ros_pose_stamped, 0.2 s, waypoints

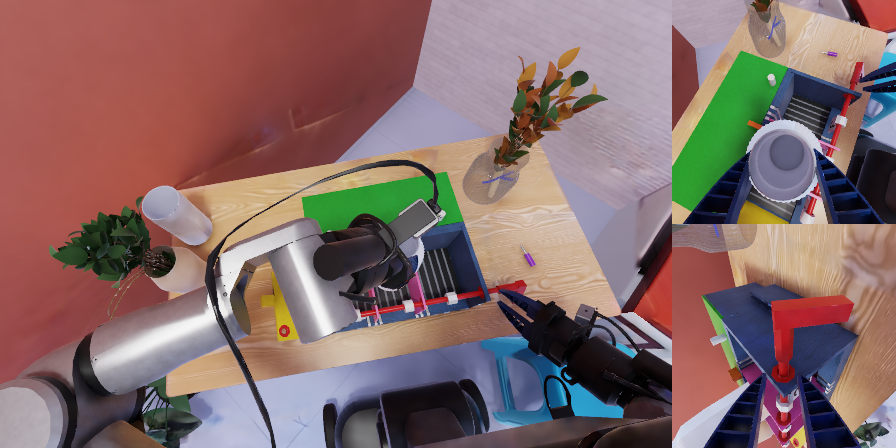R 238 -205 163, 76 30 -58, -61 1 -79, 31. L 355 19 338, 26 -56 -78, -91 -41 -1, 57. Camera 199 138 895, 37 -2 -93, -19 -98 -5
right_pose: {position: {x: 0.2380, y: -0.2046, z: 0.1631}, orientation: {x: -0.670, y: 0.584, z: -0.210, w: 0.407}}
right_gripper: {position: 0.0310}
left_pose: {position: {x: 0.3548, y: 0.0189, z: 0.3381}, orientation: {x: 0.791, y: -0.516, z: 0.279, w: 0.173}}
left_gripper: {position: 0.0572}

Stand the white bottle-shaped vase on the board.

right_pose: {position: {x: 0.2376, y: -0.2048, z: 0.1628}, orientation: {x: -0.671, y: 0.587, z: -0.206, w: 0.405}}
right_gripper: {position: 0.0319}
left_pose: {position: {x: 0.3523, y: 0.0176, z: 0.3226}, orientation: {x: 0.792, y: -0.517, z: 0.272, w: 0.179}}
left_gripper: {position: 0.0169}
